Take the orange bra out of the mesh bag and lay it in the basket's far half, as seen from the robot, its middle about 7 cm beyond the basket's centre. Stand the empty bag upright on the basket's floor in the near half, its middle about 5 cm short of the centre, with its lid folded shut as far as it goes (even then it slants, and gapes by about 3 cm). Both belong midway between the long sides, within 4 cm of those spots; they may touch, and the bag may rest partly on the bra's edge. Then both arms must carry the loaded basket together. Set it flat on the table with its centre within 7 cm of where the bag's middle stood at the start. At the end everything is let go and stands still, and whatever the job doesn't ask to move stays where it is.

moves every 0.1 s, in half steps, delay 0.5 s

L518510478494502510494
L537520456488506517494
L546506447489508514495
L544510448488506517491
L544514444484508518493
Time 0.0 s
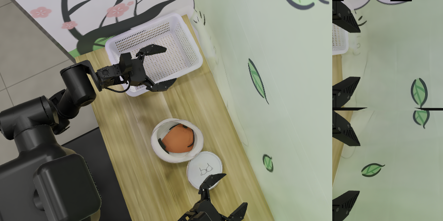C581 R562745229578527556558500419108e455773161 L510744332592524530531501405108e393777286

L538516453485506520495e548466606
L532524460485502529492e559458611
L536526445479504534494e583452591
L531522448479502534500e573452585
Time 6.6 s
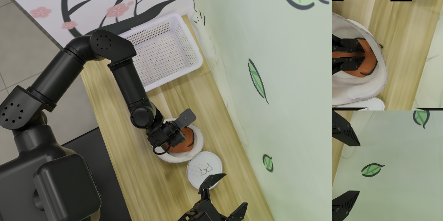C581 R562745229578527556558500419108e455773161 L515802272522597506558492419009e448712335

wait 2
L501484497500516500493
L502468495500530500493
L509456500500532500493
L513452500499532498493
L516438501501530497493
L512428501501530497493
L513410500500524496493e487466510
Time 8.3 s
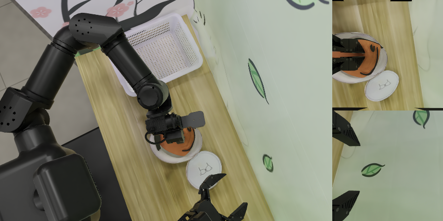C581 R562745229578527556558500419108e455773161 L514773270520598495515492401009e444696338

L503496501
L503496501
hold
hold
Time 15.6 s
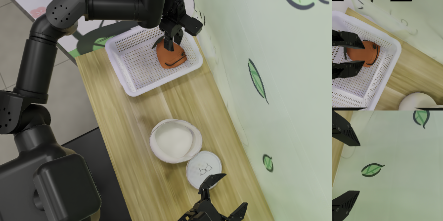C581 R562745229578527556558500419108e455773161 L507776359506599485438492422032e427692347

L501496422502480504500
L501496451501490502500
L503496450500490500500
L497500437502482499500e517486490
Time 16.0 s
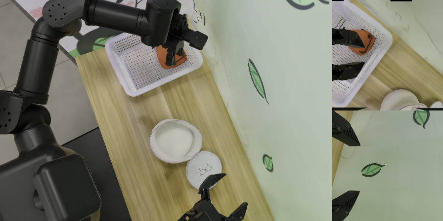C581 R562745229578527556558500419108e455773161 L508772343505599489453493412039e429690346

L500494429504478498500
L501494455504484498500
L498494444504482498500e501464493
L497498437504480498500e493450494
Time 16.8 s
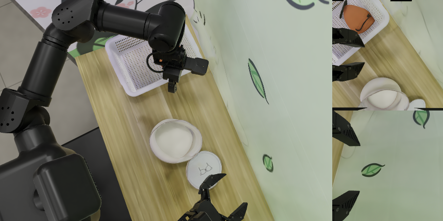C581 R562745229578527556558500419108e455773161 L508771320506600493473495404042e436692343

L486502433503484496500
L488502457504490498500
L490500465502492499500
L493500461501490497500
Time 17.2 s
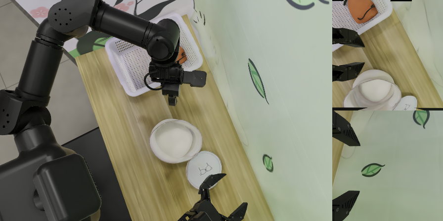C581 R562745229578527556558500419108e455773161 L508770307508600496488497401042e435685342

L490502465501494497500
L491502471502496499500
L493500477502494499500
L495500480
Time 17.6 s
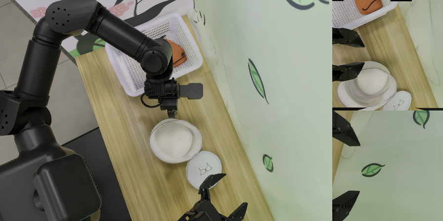C581 R562745229578527556558500419108e455773161 L506770296511599499499499400042e434682342

L495500485500498500500
L495500485502496499500
L497500484
L494500483500498500500
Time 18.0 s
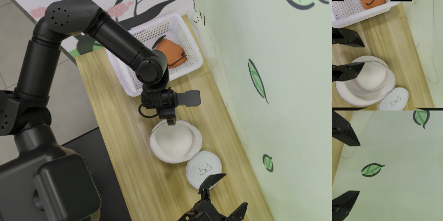C581 R562745229578527556558500419108e455773161 L505771290513599500505499400042e434682341

L498500490
L497500495
hold
hold
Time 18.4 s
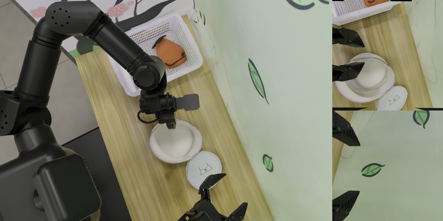C581 R562745229578527556558500419108e455773161 L505771287514599501508500400042e435681341

hold
hold
hold
hold
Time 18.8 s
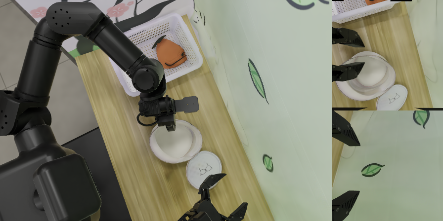C581 R562745229578527556558500419108e455773161 L505771285514599501509500400042e435681341

hold
L502526499
L504546500
L499552498
L499530498
L500526500500498500500
L503528501
L497528499e506526504
L499522498e504524503
L502518499
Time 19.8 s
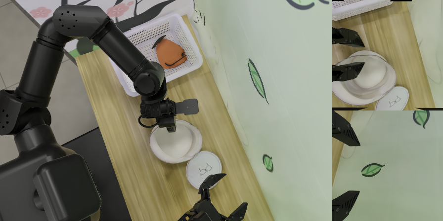C581 R562745229578527556558500419108e455773161 L505778285514599501509500400042e437684341

L503516501
L503516501
L501518502
L501516502
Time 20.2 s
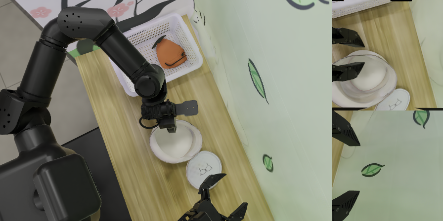C581 R562745229578527556558500419108e455773161 L506782285514599502509501400042e438687341

L500508500499498503460
L500504500500498500460
L499504503500498500469
L496504502500500500489
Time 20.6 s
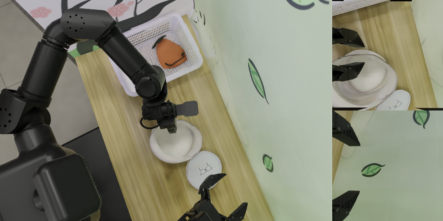C581 R562745229578527556558500419108e455773161 L506785285514599502509500400042e439690341

L497504504500500500495
L496502502501500502495
L498502501501500502495
hold
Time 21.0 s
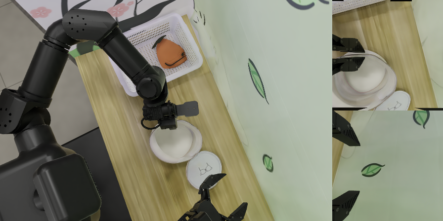C581 R562745229578527556558500419108e455773161 L507786285514599502510500401009e439690341

hold
hold
hold
L499456503500508500495
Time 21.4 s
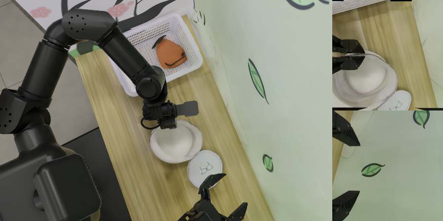C581 R562745229578527556558500419108e455773161 L506786285514599502510500401006e439690341

L499408503500518500495
L514378511500520496495
L517376518500522496495
L512392543501526502495e494462492
L508404565503528507495e504470485
L509436571503524507495
L510462568503520507495
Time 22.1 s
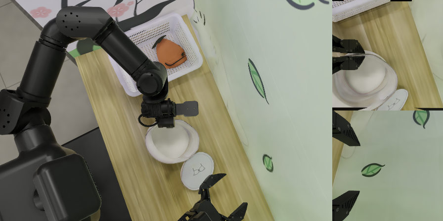C581 R562745229578527556558500419108e455773161 L504776285511599501501501400006e438685340

L502476565502518510495
L505482533500508504495e511494490
L503486534499508503495e497458484
L498486556503518505495
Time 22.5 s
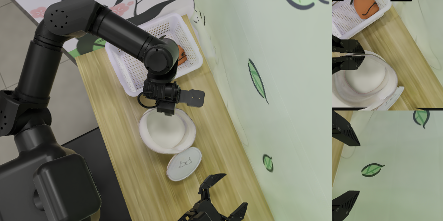C581 R562745229578527556558500419108e455773161 L504757296506600501480502402006e437678338

L493482574503522507495
L493482556503518505495e483458488
L491482564500520504495e474478506
L490486569499524503495
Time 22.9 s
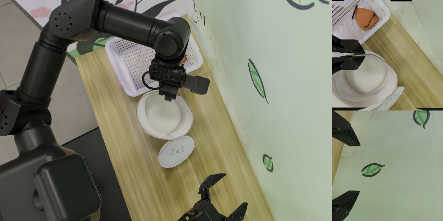C581 R562745229578527556558500419108e455773161 L503754307500600502470502405006e440677336

L485492571497524504495
L487494544497518504495
L485498543498516501495e468474502
L489498556495520498495e460480508
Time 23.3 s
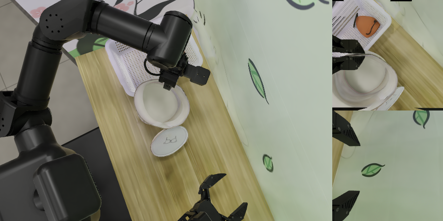C581 R562745229578527556558500419108e455773161 L502754318496600503460502408006e438670334

L482498575496520500495
L489500543497512499495
L490500540495512498495
L491498555492520497495
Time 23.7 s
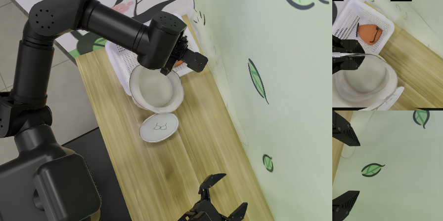C581 R562745229578527556558500419108e455773161 L500753330494600502447499415006e432668337

L485502567492518497495
L493498541495512498495
L495496531496510497495
L497496530496512495495
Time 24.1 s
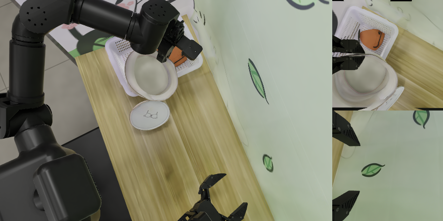C581 R562745229578527556558500419108e455773161 L498754341494600500437497423006e425666339

L495498531494508496495e483522515
L499498525496506497495
L501498515496506497495
L500496513496506497495
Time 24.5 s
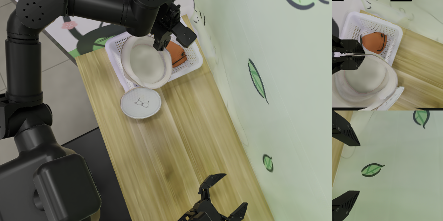C581 R562745229578527556558500419108e455773161 L495755352495600497428494431006e420669342

L500498513496506497495
L499498512
L499496512497504499495
L499496512497504499495
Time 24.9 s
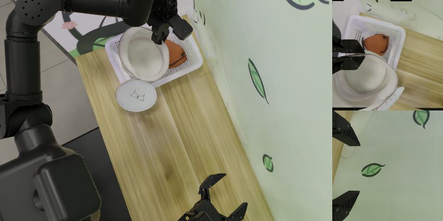C581 R562745229578527556558500419108e455773161 L494756358496600495424493436006e417672344

L502498508
hold
L502496499
L501494497
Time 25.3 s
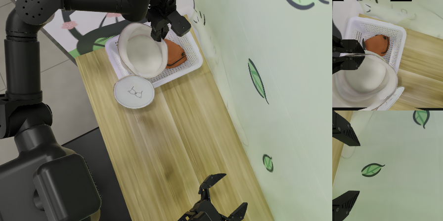C581 R562745229578527556558500419108e455773161 L493756360496600493421493439006e417674345

L501494497
L504494498
L504496498
hold
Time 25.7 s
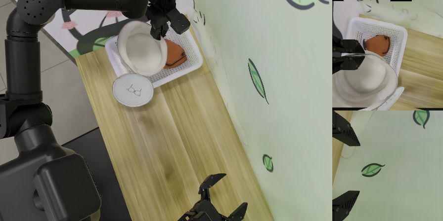C581 R562745229578527556558500419108e455773161 L493756362496600493421492439006e417674345

hold
hold
L501530497
L502560495
L496562491
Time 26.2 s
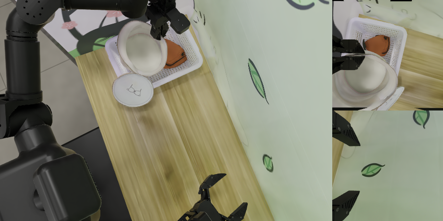C581 R562745229578527556558500419108e455773161 L493756362496600492421492440006e417675346

L495562494
L496564497
L494560496
L496534497e499524507
L497528499e499522507
L499530498
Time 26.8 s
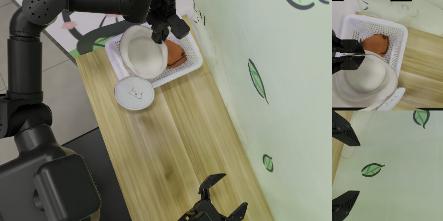C581 R562745229578527556558500419108e455773161 L494765361497600493421493440006e418678346

L497532499
L498526501
L498520501
L500518500
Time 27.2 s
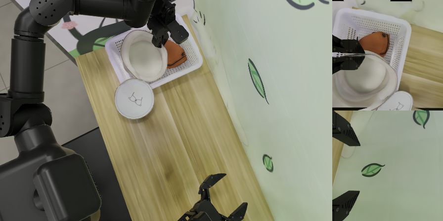C581 R562745229578527556558500419108e455773161 L493774361497600493420493440006e419682348

L500518500
L500518500
L500518500
L499512498
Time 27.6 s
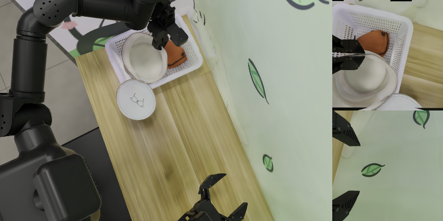C581 R562745229578527556558500419108e455773161 L493779361497600492421493440006e420685348

L499506498
L499504498
L499504498
L499504498
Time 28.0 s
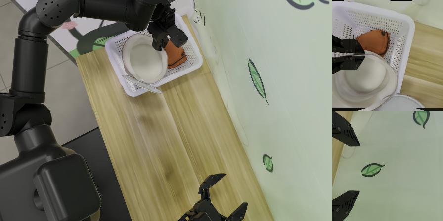C581 R562745229578527556558500419108e455773161 L493782361497600492421493439006e420686348

L499504498
L499504498
hold
hold
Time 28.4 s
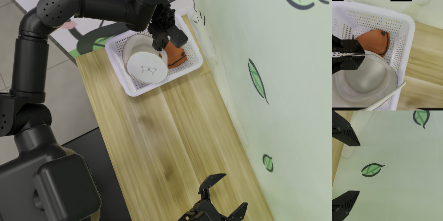C581 R562745229578527556558500419108e455773161 L493783361497600492421493439006e420686348

hold
L499502498500502500514
L499502498500502500510
L498500501500500500507
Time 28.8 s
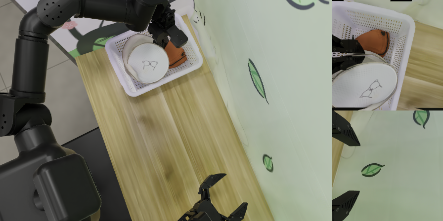C581 R562745229578527556558500419108e455773161 L493783361497600492421493439006e421686348

L500498504
L502498504
L502498504
hold
L506464508500502500508
L511428515500506500508
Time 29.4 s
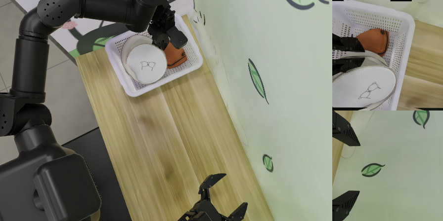C581 R562745229578527556558500419108e455773161 L493784360496600492420492440015e421686348

L525422519501520497510
L529434519501530497507
L525446515499532498507
L523454511499532498500
L520462506500532500500
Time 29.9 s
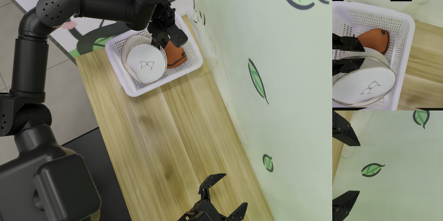C581 R562745229578527556558500419108e455773161 L493779361495600492420492441019e421685348

L519462502500532500500
L519462502500532500500
L519464502500532500500
L513480500500518500500
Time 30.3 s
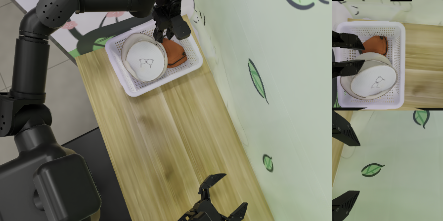C581 R562745229578527556558500419108e455773161 L497767364495600493410493457027e423682346

L506496499
L499502498
hold
hold
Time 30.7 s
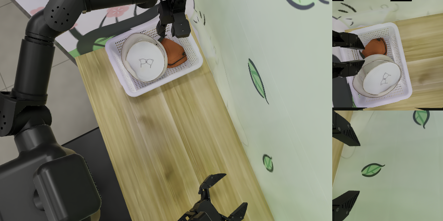C581 R562745229578527556558500419108e455773161 L501758365493600494402492483029e429682344

R489506527495498498489 L500502500503506501500
R477514555488496494489 L499504503503510501500
R468518573486490493490 L501504502503510501500
R477514550490492498495e528494480 L499502503503506501500
R479510550489494496488e537494485 L501502502503508501500
R479512554486496493489 L499504503504510503500
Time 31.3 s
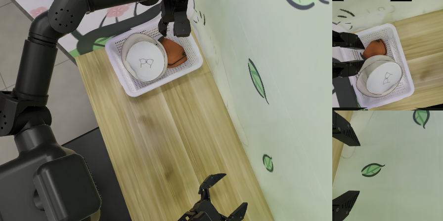C581 R562745229578527556558500419108e455773161 L502756366493600495401493488029e431682343

R468518573487492495491 L500504504504510503500
R479512550492494497500 L499502503503506501500
R478512548489494496488e536494505 L499502503503508501500
R477514555486494493489e546492514 L499502503503510501500
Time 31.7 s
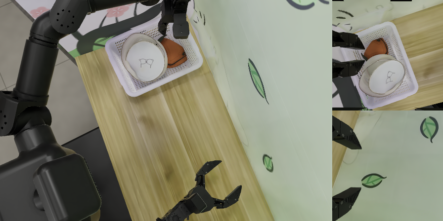C581 R557748239577529557561493421096e458773159 L502757366492600497401492493029e432683343

R472516571484490494491 L500504504503510501500
R480510547489494496500 L502504504503506501500
R479508550491494495488 L502504504503508501500e512494492
R476514558488494493489 L500504504503510501500e512494492
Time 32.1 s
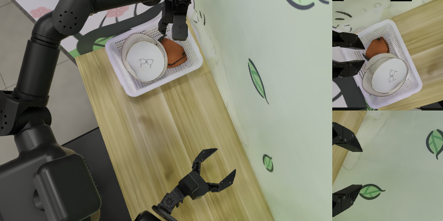C581 R553750251577531556562483424085e465772161 L502758367491600500400491501029e433683342

R469518570486492493491e539490537 L497502508505510502500
R480510547489494496500e533490524 L498500505503506501500
R482508546489490492491 L502500504503508501500
R475514556485486487492 L501502506504512503500
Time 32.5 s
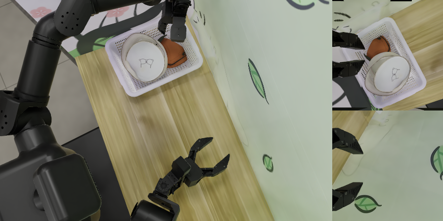C581 R548753261576534556564473428074e472771165 L502759367490599503401490507029e434683342

R473518555485484487494 L500506504504512503500
R476516553483480484493 L498506505503512501500
R474518557482476480495 L499506507504516500500
R475518554482474480494 L499508507505518502500
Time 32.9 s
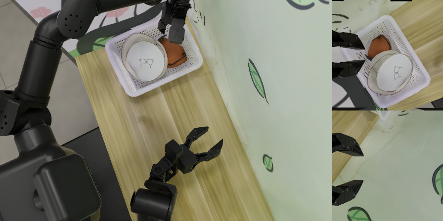C581 R544756271575536556566466433064e477770170 L502759368489599505401489512029e435683341

R475518550483472479500 L500508504504518503500
R481516544483474477495e568450490 L499510507504516503500
R481518540483474477500e565448493 L500508509504516500500
R485512538485472478500 L499508507504518500500
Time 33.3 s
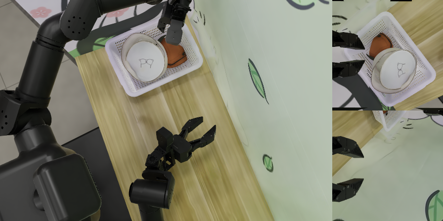C581 R539760283571534562569451447055e487765172 L501760370489599509403487522029e437684340

R483516535485472478500 L497508508504518503500
R486514531484472476500 L497508508504518503500
R484516532485472478500 L498510510503518501500
R487514528485472478500 L499510507503518501500
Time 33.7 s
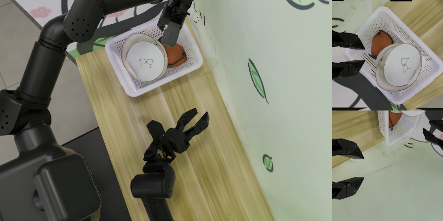C581 R533764293563533571570436468049e499757170 L501762371489598514407484534029e439685340

R486516527485472478500 L499510507503516501500
R490514525485472478500 L499510507503518501500
R490516525485472478500 L498510510503518501500
R491514524487472477500 L499510507503518501500
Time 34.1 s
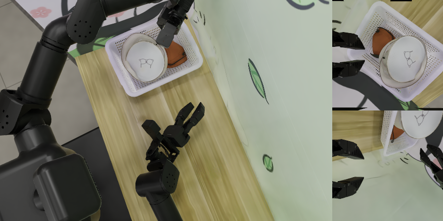C581 R529767301552532580563423489048e509747169 L500764373490598519413482546029e440686339

R491516522486472480500 L499512507502518499500
R492516521486472480500 L499512507500518500500
R492512521488472479500 L496512506501518502500
R491514522487474477500 L497512508502516499500
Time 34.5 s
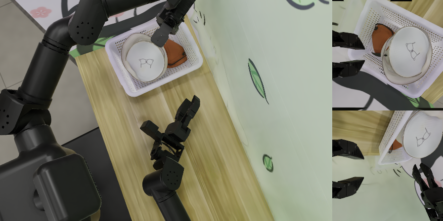C581 R525770306540533585553416508048e515738170 L499765375491597522419480555029e441687338

R490514525487472477500 L498512505500518500500
R487514524486472480500 L495510509500518500500
R493514523486474480500 L498512510500518500500
R488512526488472479500 L496516506498518501500
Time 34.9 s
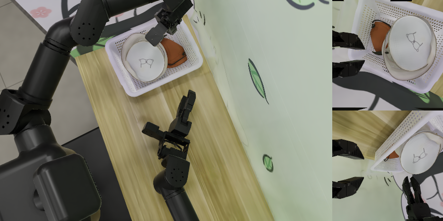C581 R522773312525537590535410527048e520729172 L499768378494597525429478567029e442687338

R490514525488472479500 L496516506500518500500
R498508514492484488500 L499508503499510498500
R499506512493486490500 L498506501497508499500
R493510512491482486500e499492522 L498506505500512500500
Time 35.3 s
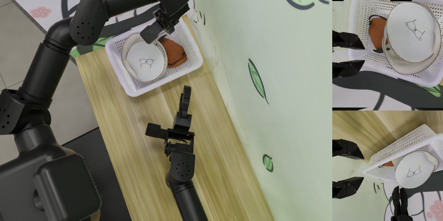C581 R518776317512543590514410541048e523722176 L498771380497596527438477575029e442687338

R494508516493482486500e498492523 L497508504500512500500
R499502512497492493500 L500504500497506499500
R500502509495492494500 L500502500497504499500
R495506509494488492500 L500504504500508500500
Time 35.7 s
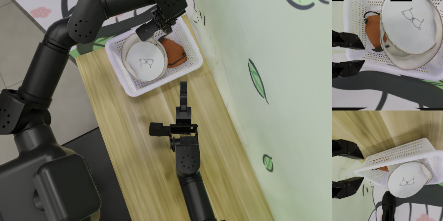C581 R516778321502548588497413548048e524717182 L497774382500596527447477581029e441688339

R497506512496488491500 L499508503500510500500
R494508512495488489500 L496508502500508500500
R497506508494490492500 L498504501
R500502504496496497500
